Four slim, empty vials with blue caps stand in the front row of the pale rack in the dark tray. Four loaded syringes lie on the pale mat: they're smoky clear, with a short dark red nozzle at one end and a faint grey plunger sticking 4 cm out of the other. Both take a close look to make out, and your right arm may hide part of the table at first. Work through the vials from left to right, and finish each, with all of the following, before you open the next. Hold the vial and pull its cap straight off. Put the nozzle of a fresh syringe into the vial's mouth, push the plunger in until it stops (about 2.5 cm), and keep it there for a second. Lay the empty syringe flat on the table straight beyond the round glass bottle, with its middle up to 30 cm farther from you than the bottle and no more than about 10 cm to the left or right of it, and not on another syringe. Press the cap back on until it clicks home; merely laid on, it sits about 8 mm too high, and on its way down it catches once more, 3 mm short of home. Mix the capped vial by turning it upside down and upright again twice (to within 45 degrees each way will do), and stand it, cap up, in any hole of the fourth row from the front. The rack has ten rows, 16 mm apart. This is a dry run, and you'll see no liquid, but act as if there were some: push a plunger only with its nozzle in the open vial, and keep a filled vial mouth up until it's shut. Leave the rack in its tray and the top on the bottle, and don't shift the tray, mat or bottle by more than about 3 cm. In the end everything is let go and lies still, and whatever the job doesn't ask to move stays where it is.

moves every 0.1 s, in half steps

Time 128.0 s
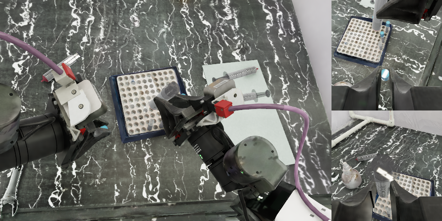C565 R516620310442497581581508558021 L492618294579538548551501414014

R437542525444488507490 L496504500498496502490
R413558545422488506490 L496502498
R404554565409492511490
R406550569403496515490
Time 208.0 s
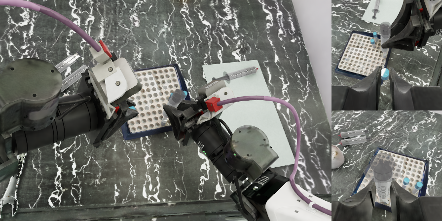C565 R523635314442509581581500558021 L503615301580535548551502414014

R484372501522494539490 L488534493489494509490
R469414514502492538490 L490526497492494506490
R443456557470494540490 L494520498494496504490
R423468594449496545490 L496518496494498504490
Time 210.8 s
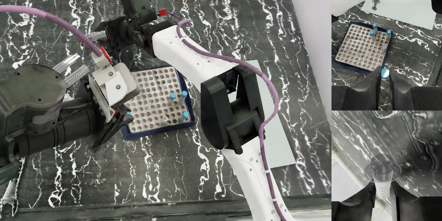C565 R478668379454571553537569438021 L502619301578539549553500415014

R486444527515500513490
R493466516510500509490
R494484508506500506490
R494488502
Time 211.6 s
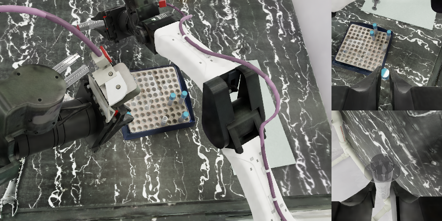C565 R476662382450565556532575442021 L502619301578539549553500415014

R502502496
R502502496
R502502496
hold
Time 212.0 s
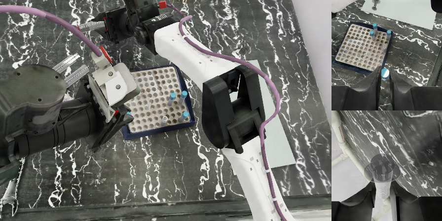C565 R476663382450566556533574442021 L502619301578539549553500415014

R500496498
R500492500
R500490500
R500490500
R500490500
R500492500
R500492500
R500490500
R498490500
R500492500
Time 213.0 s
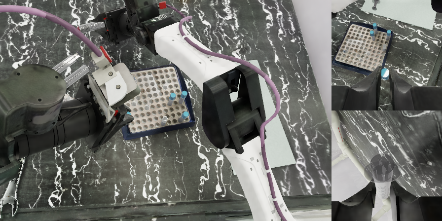C565 R476663382450566556533574442021 L502619301578539549553500415014

R500494500
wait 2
R500504500
R500504500
R500512498
R500520498496500498490
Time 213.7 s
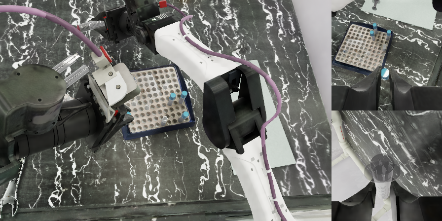C565 R476662382450566556533574442021 L502619301578539549553500415014

R502534496494500496490
R502544496494500496490
R502556494492500496490
R502568494490500493490
R502568494490500493490
R504570492490500493490
R502570492490500493516
R502568492490500493516
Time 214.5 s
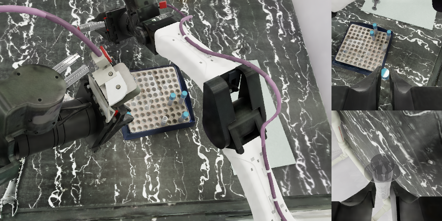C565 R477663381450566556533574441028 L502619301578539549553500415014

R502568492490500493516
R502568492490500493500
R502568492490500493500
R502562494490500495500
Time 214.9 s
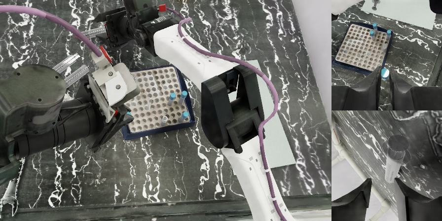C565 R477668381451568554534572440036 L502619301578539549553500415014

R500542496494500496500
R498512498
R500504498
R502504500
R502504500
R502504500
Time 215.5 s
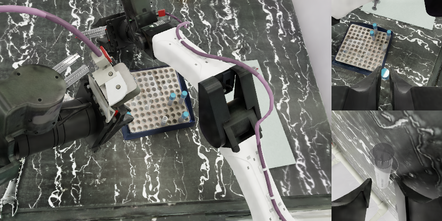C565 R477671381451569553534571438036 L502619301578539549553500415014

R502504500
R504504500
R504504500
R502504500
R502504500
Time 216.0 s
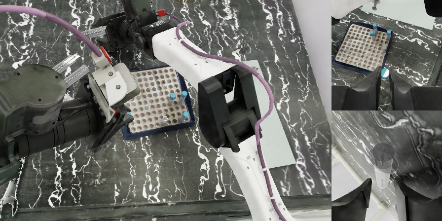C565 R477671381451569553534571438036 L502619301578539549553500415014

R502504500
R504504500
R502504500
R502504500
R502504500
R502504500
R502504498
hold
R502504498
R502504498
R502504498
R502504498
R502504498
R502504498
R500504498
R502504498
hold
R502490500500500502500
R500476502502500502500
R496442504510498505500 L508484502504502494490
R494408504516496507500 L518468505511506489490
R500374500526488501500 L536450510523514477490
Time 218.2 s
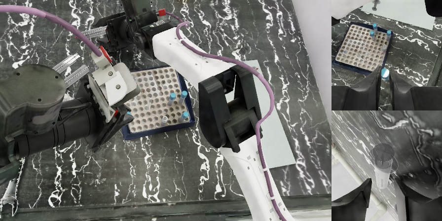C565 R478671380453570554536571439036 L502618301578538549553500415014

R504338496536480498500 L551434515534522466490
R525300477547468489500 L565464520540532464490
R546266463557460483500 L569500522542538466490
R580264438561454477500 L567554528533538476490
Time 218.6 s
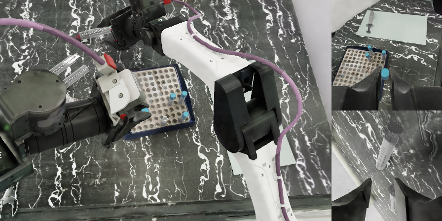C565 R484658374454570555552571453036 L510619302588522542542505409014

R602272428566452474500 L556582531527534481490
R617306416566450470500 L544578531521526485490
R617332412566448468500 L533568524517520487490
R613368406564446465500 L519548515515514489490
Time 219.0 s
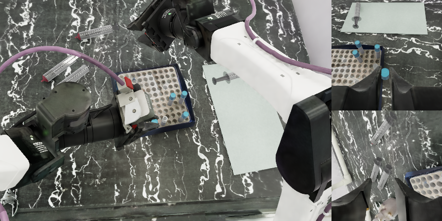C565 R505639359457568560574564480036 L516638306592521531531506405014

R614392400562444463500 L509542511510510493490
R618412392562442461500 L502532506508506494490
R620422392562440461500 L498528506506504498490
R620432392564438462500 L498514508506502498490
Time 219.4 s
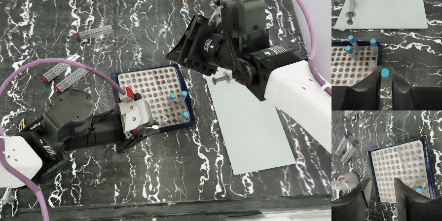C565 R528634339459567563589545509036 L517645305593521529528506404014

R616438394566438462500 L497504510506502496490
R610464390562438461500 L497498510504502496490
R605486386558436461500 L496500508
R600498393552446463500 L496502508
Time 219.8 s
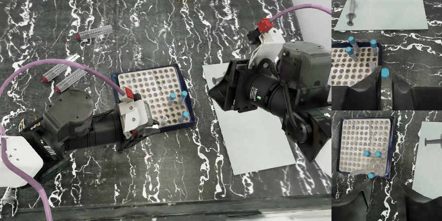C565 R551635321459561568591519537036 L517645305594520529528507404014

R600502403548458467500 L496504508
R572490434541470478500 L496504506
R548480459535476486500 L498504504
R509472486526478495500
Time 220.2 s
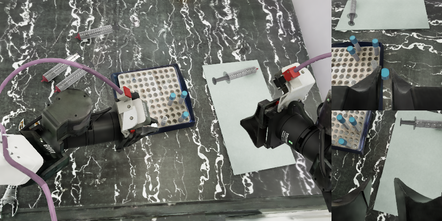C565 R567638310464557574589499545036 L517645306594519529528507404014

R488472497520480503500
R478472503514482507500
R478472505512486509500
R480468507512488509500
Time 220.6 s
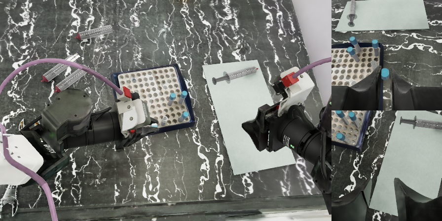C565 R567639309462557573588497548036 L517645306594519528527508404014

R482466507513490511500
R482466507514490509500
R486468507512492507500
R490474507510494505500
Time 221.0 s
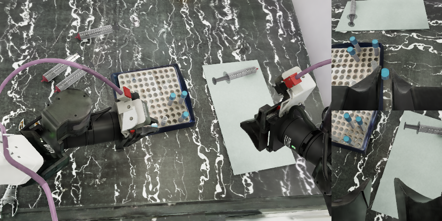C565 R565637309458554573586498551036 L517645306594519528527508404014

R494482508508498502500
R498484508
R502488506
R502492504
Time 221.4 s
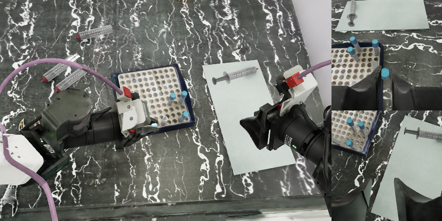C565 R565636309456551574585497552036 L517645306594519528527508404014

R502496502
R502496502
hold
hold
hold
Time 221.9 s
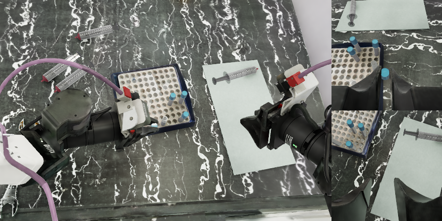C565 R565635310456551574585497552036 L517645306594519528527508404014

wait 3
L508494508502498498490
L517488517504500494490
L528486532506500492490
L541478546509500490490
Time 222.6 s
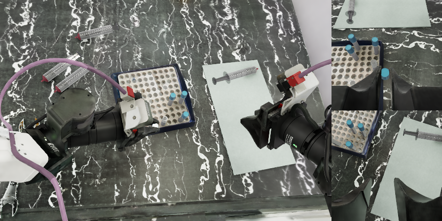C565 R565635310457551574585497552036 L518648308594520528527507404014

L545470551511498489490
L541468548511500489490
L530478534509500490490
L519488521504500494490
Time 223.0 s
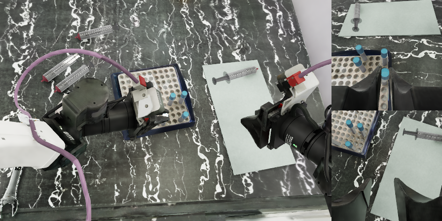C565 R565635310457551574586497552036 L523648314594518529528508404014

L511500511502500496490
L510506507500500498490
L510504507
L510500507500500498490
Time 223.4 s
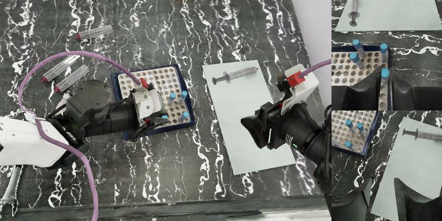C565 R565635310457551574586497552036 L523652314594520529528507404014

L510490507
L510486507
L510484507
L510484507
L510482507
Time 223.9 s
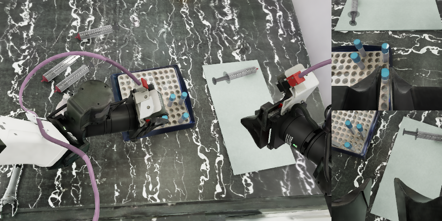C565 R565635310457551574586497552036 L524652314594520529528507404014

L508484506
L506488504
L502494500
hold
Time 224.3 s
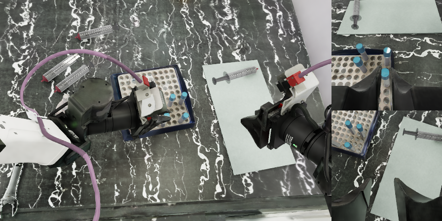C565 R565635310457551574586497552036 L524651315594519529528507404014

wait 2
L500500496
L496504494
L496504494
L496506494
L496510494
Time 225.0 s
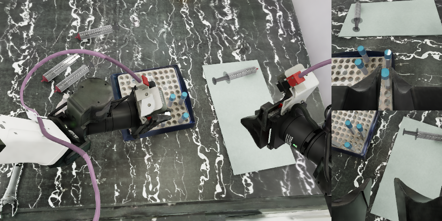C565 R565635310457551574586497552036 L525650315594517529528508404014

L494512492
L494512492
L494512494
L496512494
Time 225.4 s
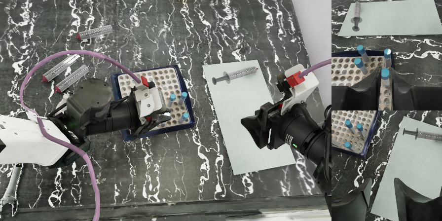C565 R565635310457551574586497552036 L524650315594517529528508404014

L496510494
L498508496
L498506498
hold
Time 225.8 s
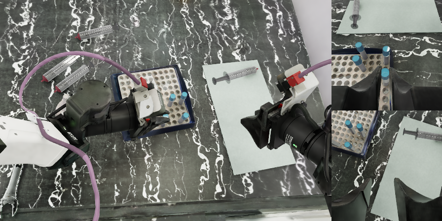C565 R565635310457551574586497552036 L524651315594518529528507404014

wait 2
L500506500498500502490
L500514500496500504490
L500518500
L500520498496500504490
L500512500
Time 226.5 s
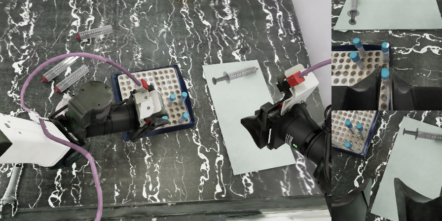C565 R565635310457551574586497552036 L524653314594520529528506404014

L500504500
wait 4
L500508500494500504490
L500514498492500506490
L502518502488500507490
L504520506486500507490
L502526508483500509490
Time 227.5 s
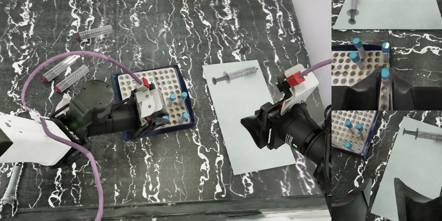C565 R565635310457551574586497552036 L524654315594521528528504404014

L500532508481500511490
L490548499479500517490
L484558491477500519490
L475578483473498525490
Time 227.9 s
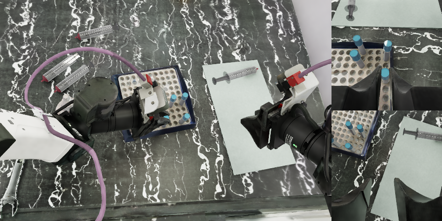C565 R565635310457551574586497552036 L525655315593524528528502404014

L465598474466498530490
L458616468460498536490
L450634459456496542490
L441650451449496547490
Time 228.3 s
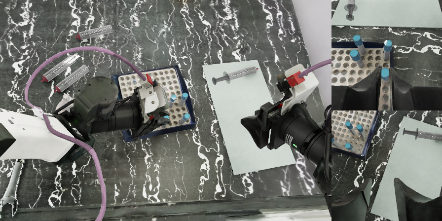C565 R565635310457551574586497552036 L525655316593524528528501404014

L431668440445496553490
L422682432439496557490
L412696421434496562490
L403710410428496568490
L391726400424494574490
L386736394420494576490
L378744387417494580490
L380740389418494578490
L382734389420494578490
L382734389420494578490
L382734389420494578490
L382732389420494578490
L382732389420494578490
L380732389420494578490
L380732389420494578490
L382732389420494578490
L382732389420494578490
L403702410432496564490
L426672432447496551490
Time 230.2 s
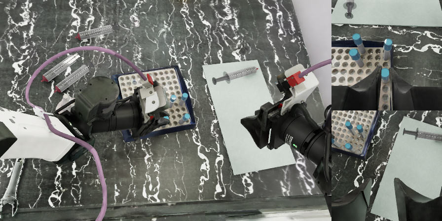C565 R565635310457551574586497552036 L525656316593525527528501404014

L447630453460498538490
L467592472473500525490
L477564483481500519490
L488530495489500509490
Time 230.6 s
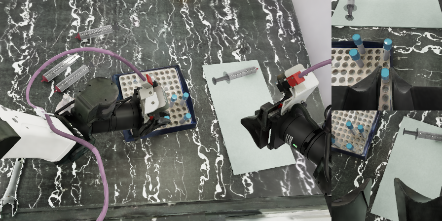C565 R565635310457551574586497552036 L525656316593523527528501404014

L494508502496500506490
L498486506500500500490
L498472506502500498490
L500456508506500496490
L500432508510500493490
L500410508515500489490
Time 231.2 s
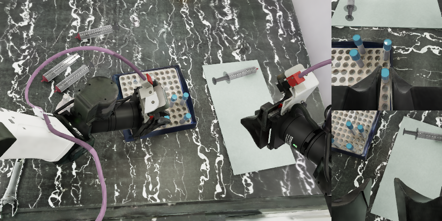C565 R565635310457551574586497552036 L525654316593523527528501404014

L501408510515500487490
L501420510515500487490
L500448508510500493490
L500464508506500494490
